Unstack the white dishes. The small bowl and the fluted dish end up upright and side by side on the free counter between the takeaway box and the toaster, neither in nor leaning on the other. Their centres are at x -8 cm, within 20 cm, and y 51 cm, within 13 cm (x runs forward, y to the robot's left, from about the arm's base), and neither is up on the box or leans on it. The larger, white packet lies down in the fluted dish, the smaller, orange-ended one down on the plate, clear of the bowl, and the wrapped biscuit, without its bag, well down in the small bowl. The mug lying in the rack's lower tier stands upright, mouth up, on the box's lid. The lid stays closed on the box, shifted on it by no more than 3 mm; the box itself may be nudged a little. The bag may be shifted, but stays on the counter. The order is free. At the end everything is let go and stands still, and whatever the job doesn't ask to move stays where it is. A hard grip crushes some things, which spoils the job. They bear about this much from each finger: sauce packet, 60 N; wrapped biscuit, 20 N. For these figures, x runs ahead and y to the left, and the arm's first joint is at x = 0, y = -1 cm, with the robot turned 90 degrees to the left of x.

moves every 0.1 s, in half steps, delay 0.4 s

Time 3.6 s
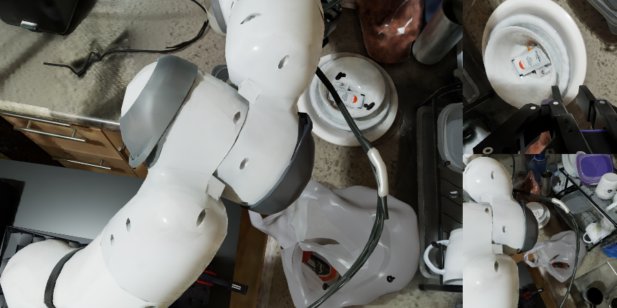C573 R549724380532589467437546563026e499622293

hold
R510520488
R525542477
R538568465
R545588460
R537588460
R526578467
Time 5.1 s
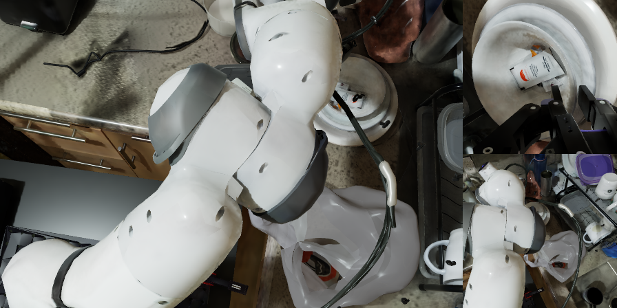C573 R558742373532588466438547562026e504629293

R494502492
R495498490
R495492493
R495492496
R496492499
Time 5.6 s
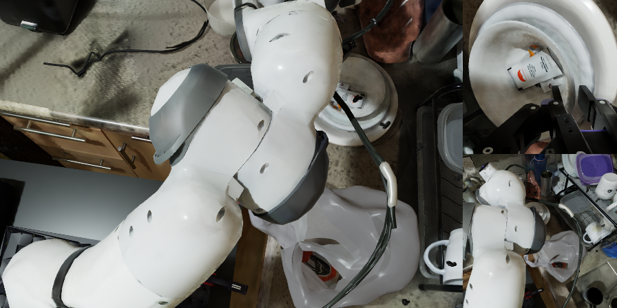C573 R558743373532589467437546562026e505629292

R497494500
hold
hold
hold
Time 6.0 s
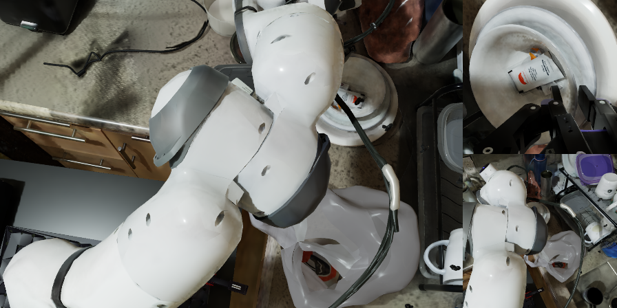C573 R558742372532589467437546563026e505628292

hold
hold
hold
hold
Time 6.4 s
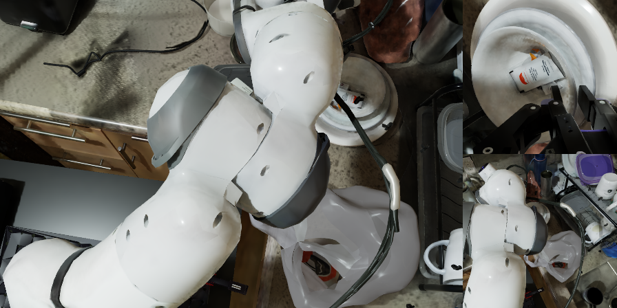C573 R558742371532589467438546563026e504627291

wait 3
R500502503502500501474
R500502503502500501474
R500502503502500501477
R499504502502500501488
R499504502500500500494
R499504502500500500494
R499504502500500500494
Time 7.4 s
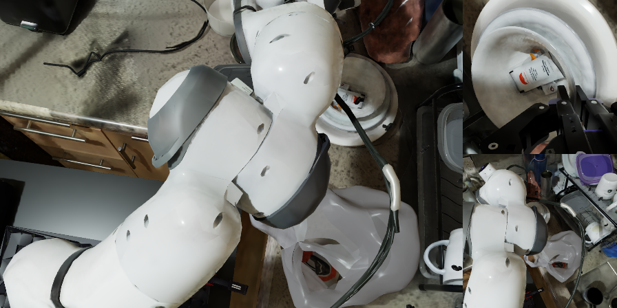C573 R558742372532589467437546563006e504627291

R499504502
R499504502
R499504502
R499504502
R500478500497500497494
R500452500494500495494
R494410500491500492494
R491372498489500491494
R453360496489494491495
R418358490490486494495
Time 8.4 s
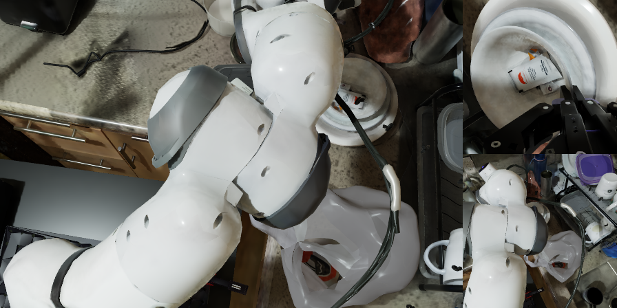C573 R558741372532589468438546563006e504626291

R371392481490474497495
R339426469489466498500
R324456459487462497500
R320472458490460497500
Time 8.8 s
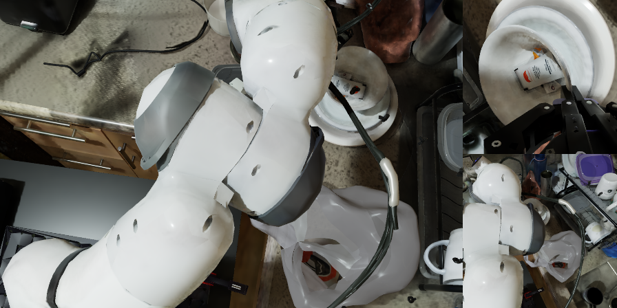C573 R554728375536588468438548562000e500621290

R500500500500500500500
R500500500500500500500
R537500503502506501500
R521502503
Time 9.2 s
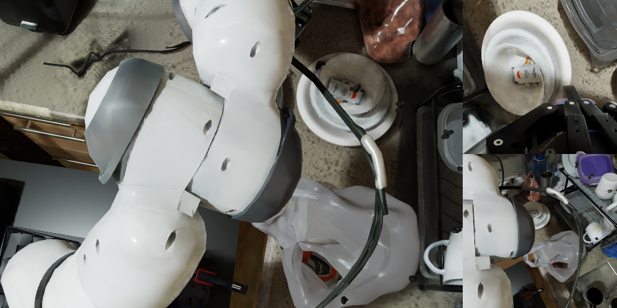C573 R528721376542587473428550548000e492611288

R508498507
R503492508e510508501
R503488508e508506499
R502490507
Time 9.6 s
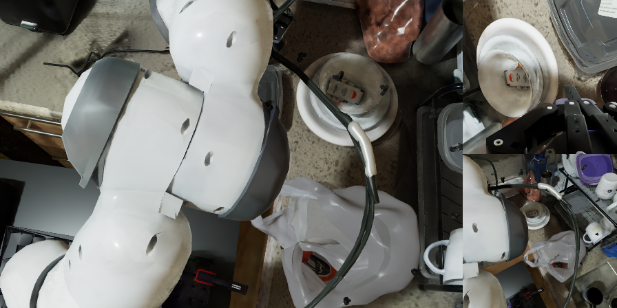C573 R528722375543586473428551548000e490609287

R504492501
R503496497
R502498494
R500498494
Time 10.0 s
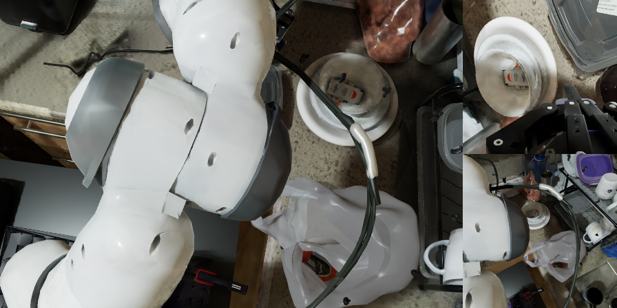C573 R528722377542587474428549549000e490609287

hold
hold
hold
hold
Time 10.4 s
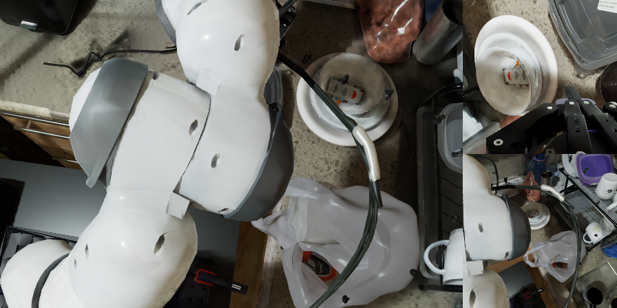C573 R528721377542587473428549548000e491610287

hold
hold
R523494507502506501526
R544490514500512503526
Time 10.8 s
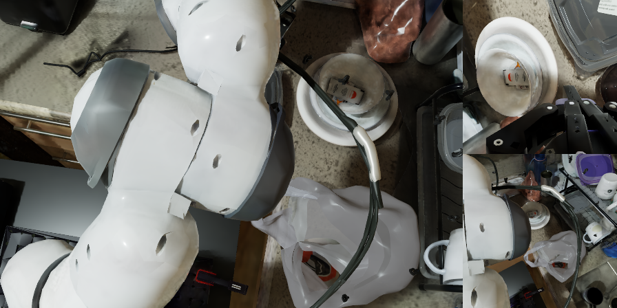C573 R528721376541587473428550548000e491610287

R578486525502522507523
R603486536504530511513
R610506534505532512500
R609526530504532514500
R574548519502522510500
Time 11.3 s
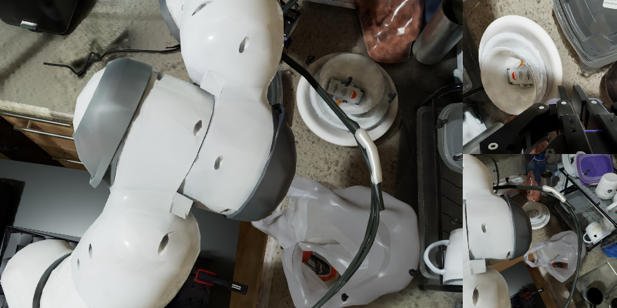C573 R533719377541587471430550551022e493612288

R542560510501512508500
R511546509500506506500
R498526509
R495506512
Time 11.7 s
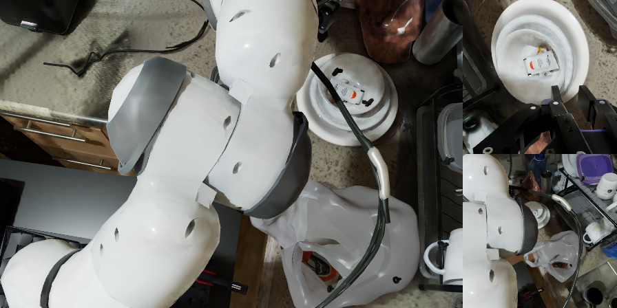C573 R551719379533589468436546562026e498619291

R497498513
R497496510
R495498509
R496500505
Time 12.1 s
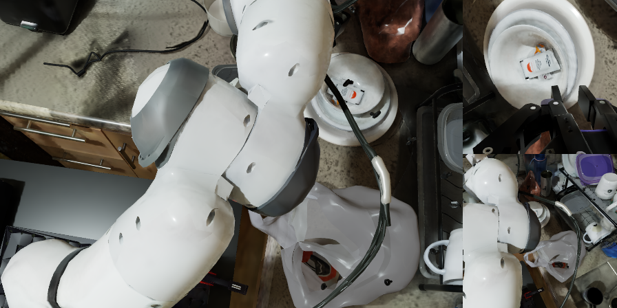C573 R553725379530589466436545563026e501625293

R497502503
hold
hold
hold
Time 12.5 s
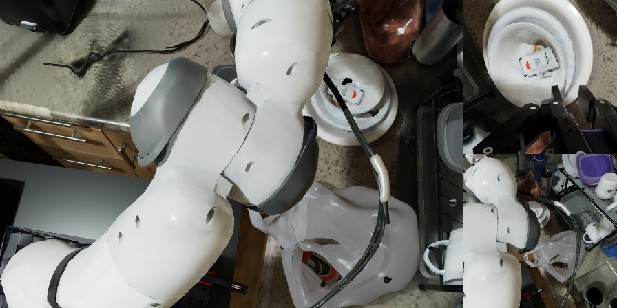C573 R552724380530589467436545563026e500625293

hold
hold
hold
hold
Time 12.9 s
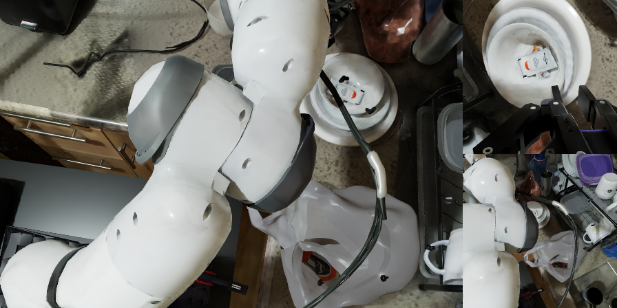C573 R552725380530589467437545563026e500625294

R505522491
R513544482503500497500
R519570472
R523590464502500494500
R522586466
R519574472
R514552481
R510536485
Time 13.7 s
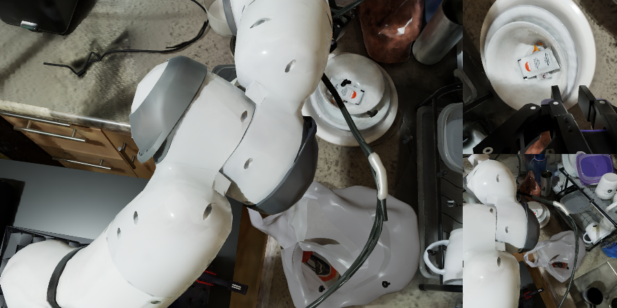C573 R554729379530589467437545563026e501626294

R507522492
R504514495
R503510497
R501508496
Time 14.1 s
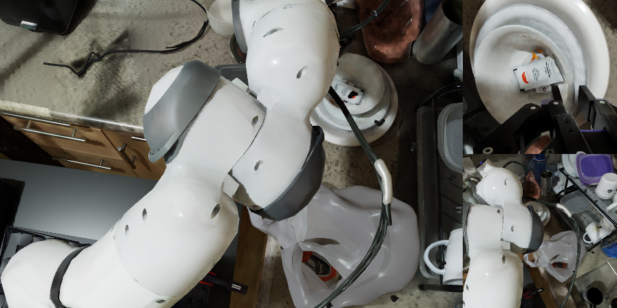C573 R557740374530589467437545563026e503629293

R501508496
R498508496
R497504497
hold
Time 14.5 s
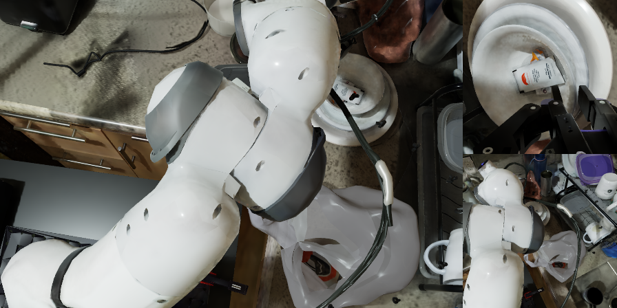C573 R557741374530589467437545563026e504629293

hold
hold
hold
hold
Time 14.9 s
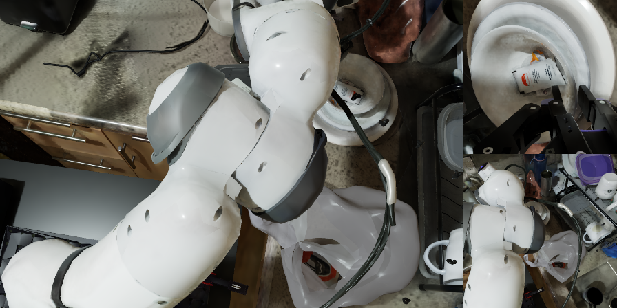C573 R557742374532589467438546564026e504629293

hold
R501498498499500502474
R501498498499500502474
R501498498499500502478
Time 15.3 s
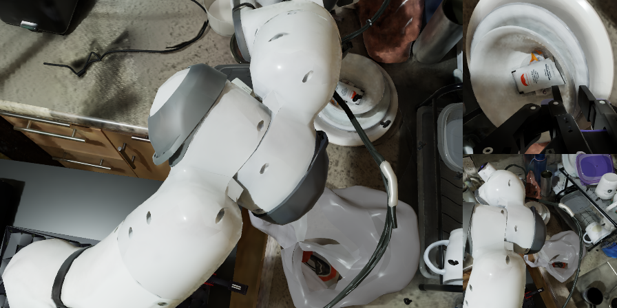C573 R557742374532589468438545564026e504629292

R501498498499500502488
R500500500499500502494
R498500499499500502494
R498500499499500502494
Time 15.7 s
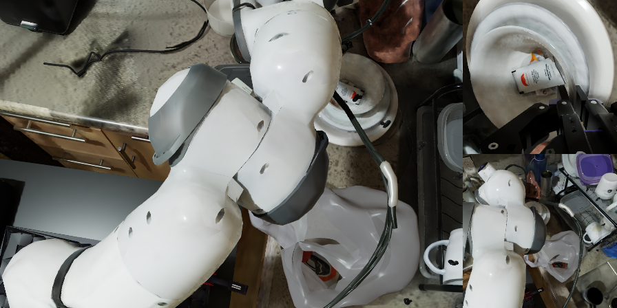C573 R558742374532589468438546564006e504629292

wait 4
R498474499496500499494
R498448499493500496494
R496408499490500494494
R487378502491498492495
R452370501492490493495
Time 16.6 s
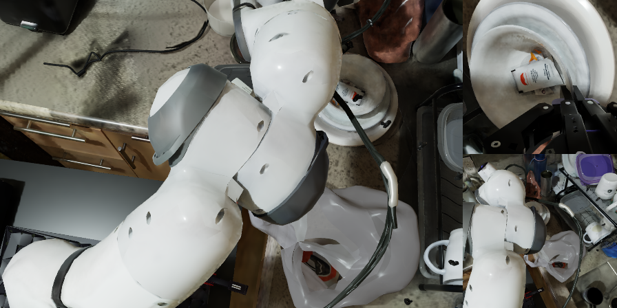C573 R558742374532589468438546564006e504628292

R418372498492484493495
R372408490494474495495
R341442479494466495495
R325468470495462493495
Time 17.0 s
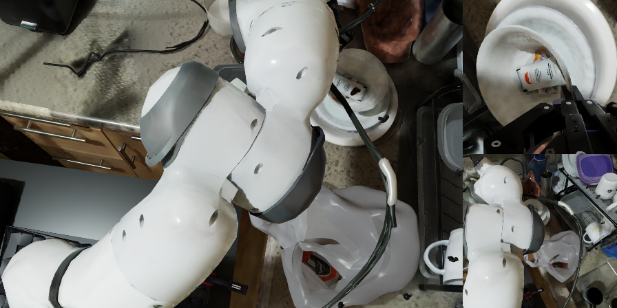C573 R556730374534587465439549562005e501623291

R325482468498460493495
R328486470501462493495
R332486471504462493495
R334484475507462492495e409426461
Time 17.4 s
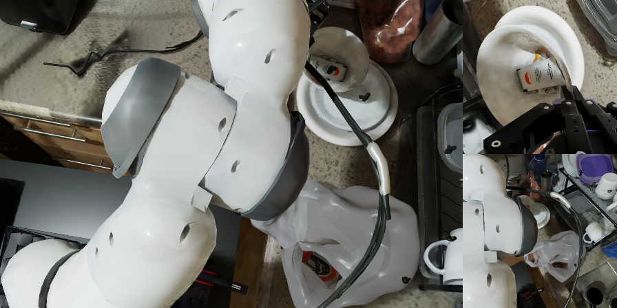C573 R535720377539587469430550551005e494613289

R335482480507462492495e408432466
R334480481507462492495
R334476484508462494495
R333480488508462494495
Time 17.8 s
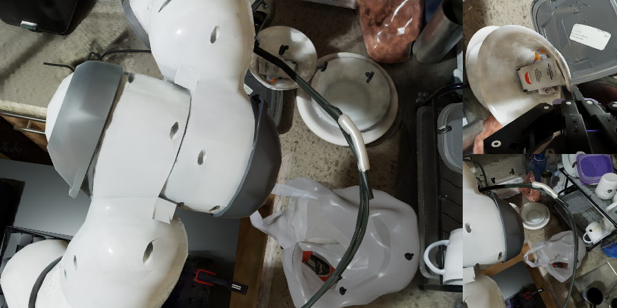C573 R508720375544587476420550534005e485605286

R335482490510462495495
R342508493510466495495
R349532497510470495495
R388568501510480495495
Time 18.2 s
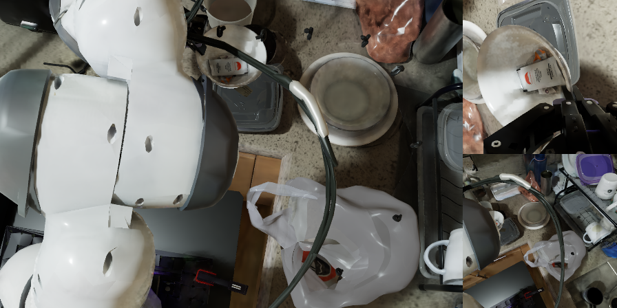C573 R484720373548586485416550518005e476599284

R420596510510488498495
R454604516508496499495
R476604522507500504495
R488584526507500504495
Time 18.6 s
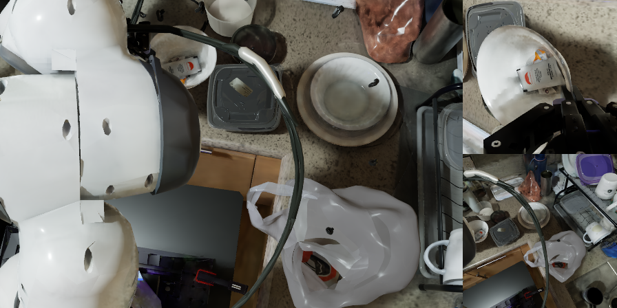C573 R457724370552585495415552502005e469599287

R491564532509500502495
R491542535510500501495
R490528536510500501495
R488516535510500501495
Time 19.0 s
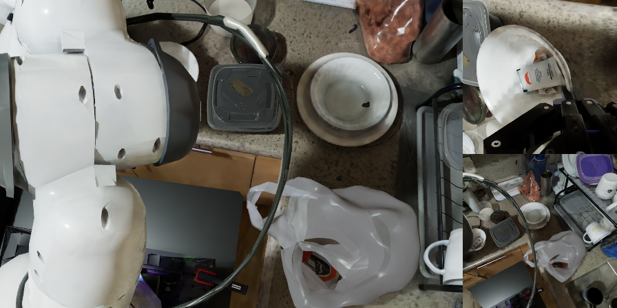C573 R451738367552585496415552500005e469604294

R491506535510500501495
R493502533511500499495
R494498532511500499495
R494498529511500499495
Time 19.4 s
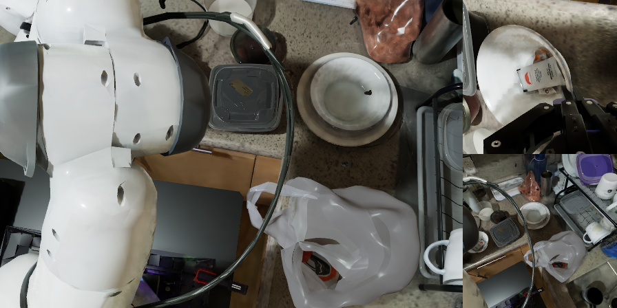C573 R451744368552585495414552499005e471608298

R494498529510500501495
R493500523508500499495
R497500516
R498502509
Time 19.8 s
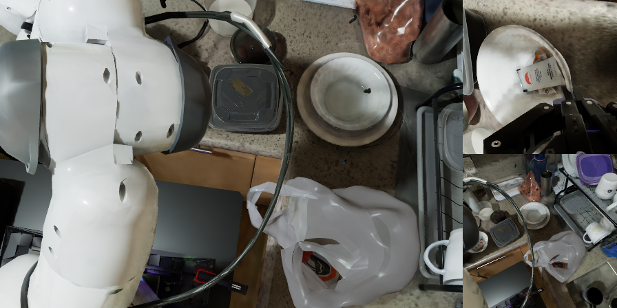C573 R451745369552585496414552500005e470609299

hold
hold
hold
hold
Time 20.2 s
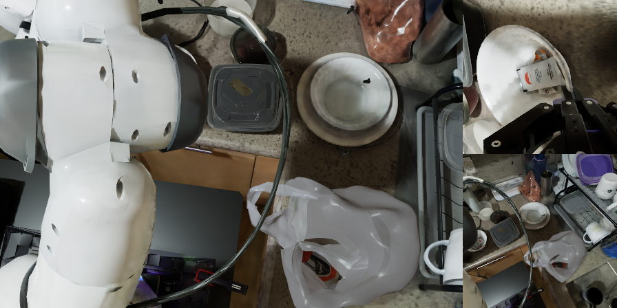C573 R450744372552585499415552502005e470609299

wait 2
R500498497499500502535
R500498497499500502535
R500498497499500502533
R500500497499500502523
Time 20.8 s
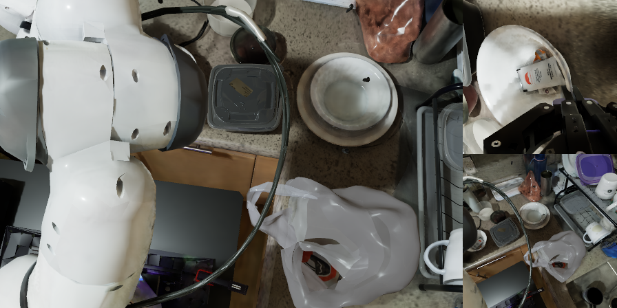C573 R450745372552585499415552502005e470610299

R501500496499500502514
R501500496
R501500496
R501500496
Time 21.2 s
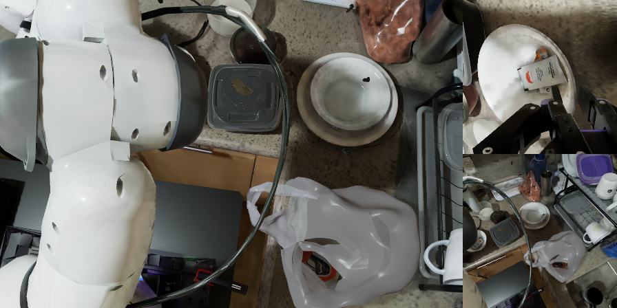C573 R450745372552585499415552502035e470610299

R498500496
R498500496
R497500495
R497500495
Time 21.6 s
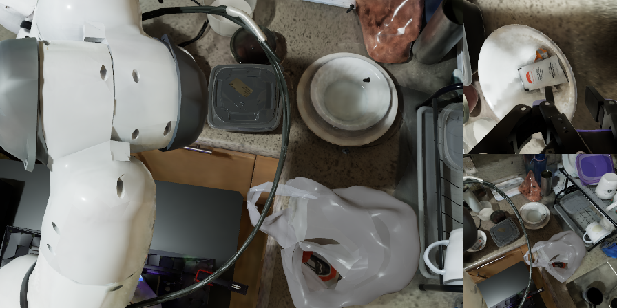C573 R451745372552585499415552502040e470610299

R498500496
R485478495
R473454495
R463422497498502499500
R463392497
R530384499498516490478
R594388502498526487478
R652408507496536486481
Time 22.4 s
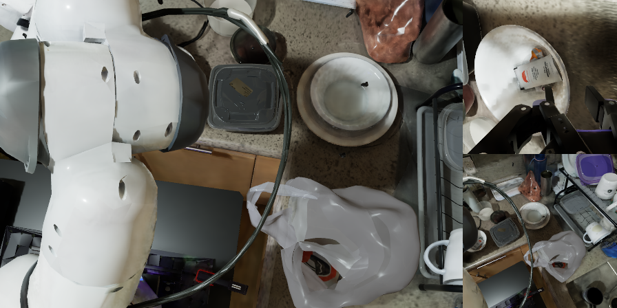C573 R447743372550587499413550502040e470609298

R680428512496542489492
R688450517495544490500
R683464523494544492500
R677476528492542491500
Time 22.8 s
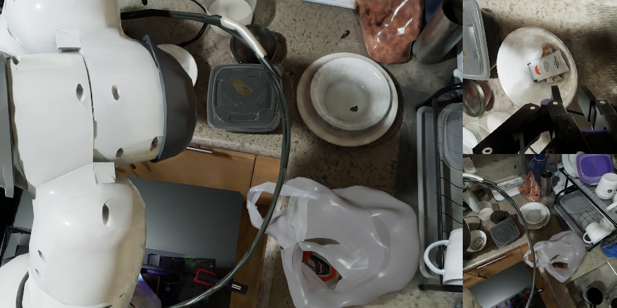C573 R452727373551586495415551510018e469602292

R670484533492542493500
R665496539491542495500
R665506544490544497500
R665512547490544497500
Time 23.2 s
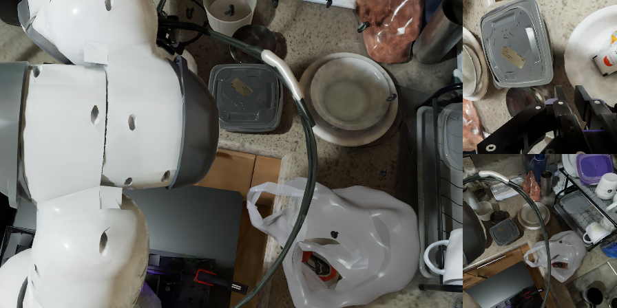C573 R482721375552584483421555528018e474602289

R667516549491544498500e544604578
R664520549490544497500
R661522546490542497500
R640538534490536497500
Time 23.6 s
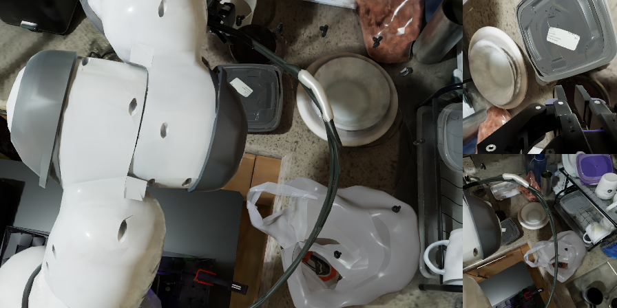C573 R509719380551582472430558542018e481608292

R623556519491532498500
R584568501491522498500
R554568489491514498500
R522548490491508498500
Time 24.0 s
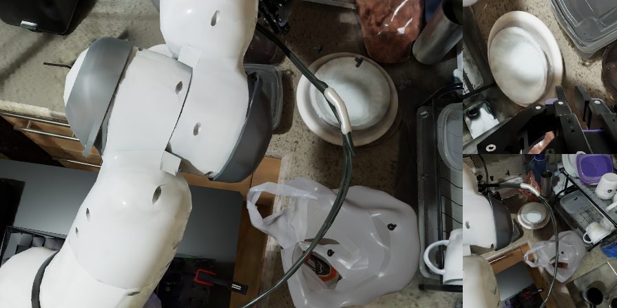C573 R532719384546581463439559553018e487618299

R507524495493504496500
R502508501494504498500
R503500503495504496500
R502502501495502496500
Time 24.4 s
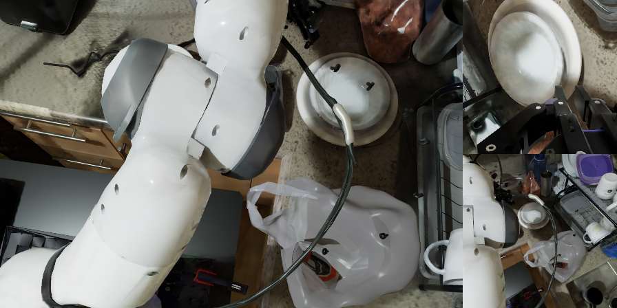C573 R546729384542580458444559558018e492630304

R500504500493502496500
R498506499493502496500
R501504498495502496500
R503502500
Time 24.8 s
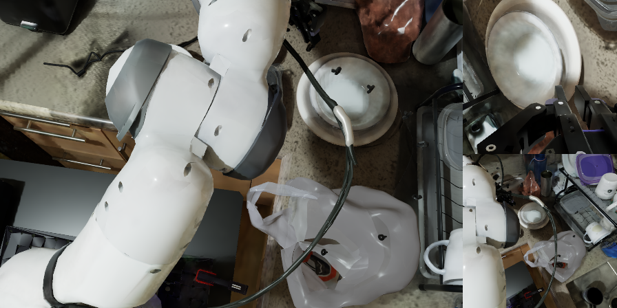C573 R547729384541581458444559558018e492631304

R506500500
R507496498
R504496498
R501496498
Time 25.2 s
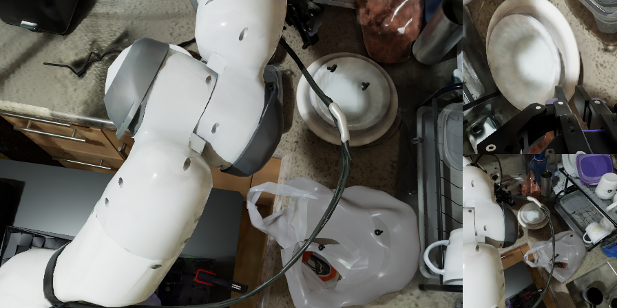C573 R546731384542579455445561557018e491633306

R500498497
hold
hold
hold
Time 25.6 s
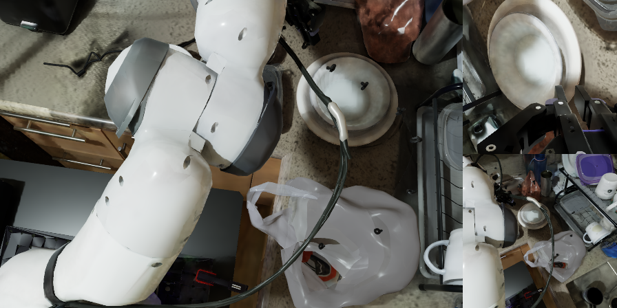C573 R547730384542579455446561558018e491634306

R508520488
R517538477
R527562465
R535582459
R533580465
R528570471
R521552479
R517538483
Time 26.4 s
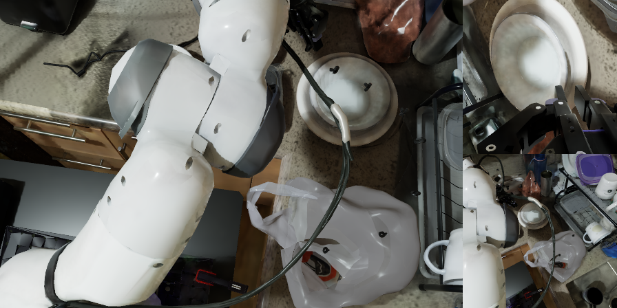C573 R549734381542578453446563556018e492635305

R516528485506500500500
R517526483506500500500
R520526480506500500500
R521528479507500501500
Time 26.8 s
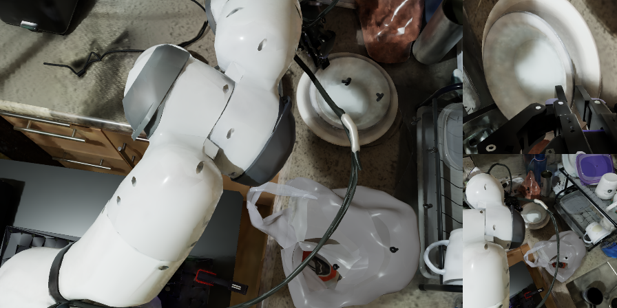C573 R554743375542577453446563556018e496637304

R516522485507500501500
R511516491507500501500
R505510497506498500500
R503508500506498500500
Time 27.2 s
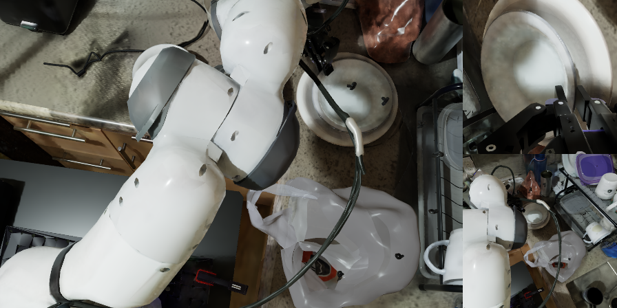C573 R556745373542577452446564556018e497637303

R501508498506498500500
R501508498506498500500
R501506498
hold
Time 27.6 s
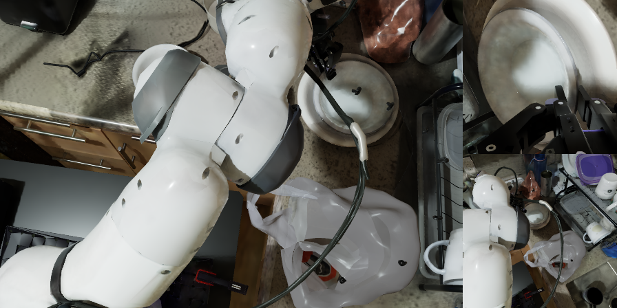C573 R558747372542578453446563556018e498637302

R498496499
R497492500
R497492500
R498496499
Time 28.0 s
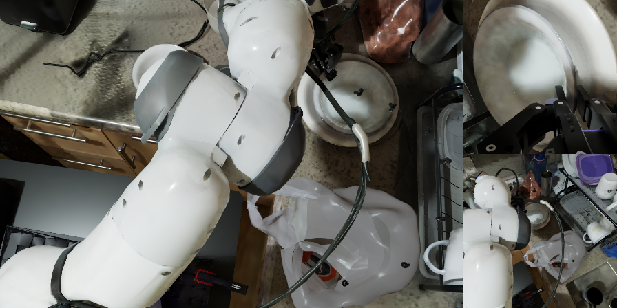C573 R558748372542579454446562557018e499637302

hold
hold
hold
hold
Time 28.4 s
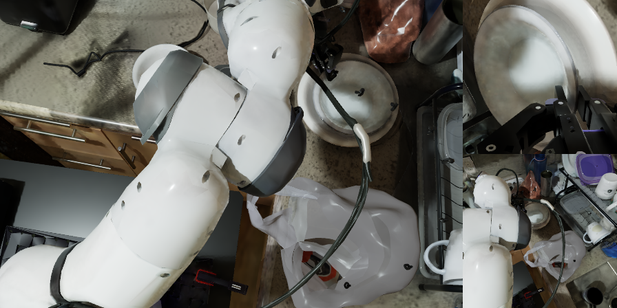C573 R558747371542579455446562557018e499636301

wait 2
R499502502500502500482
R499502502500502500482
R499502502500502500485
R499502502500500500491
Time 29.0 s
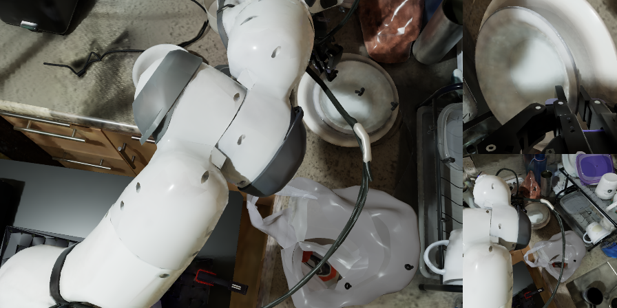C573 R558747371542579455446562557018e499635301

R499502502500500500491
R499502502500500500491
hold
hold
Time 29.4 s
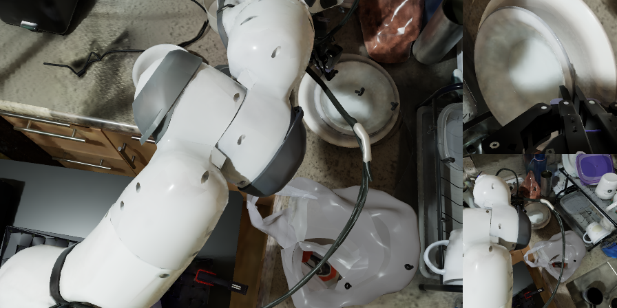C573 R558747371543579455446562557009e498635302

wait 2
R500474500491500492491
R500448500482500484491
R497406500477500480491
R495370503477500480491
R468352504482496484493
R445346500485490487494
R400378493487480491494
R361414486488472495494
R334446475488468495494
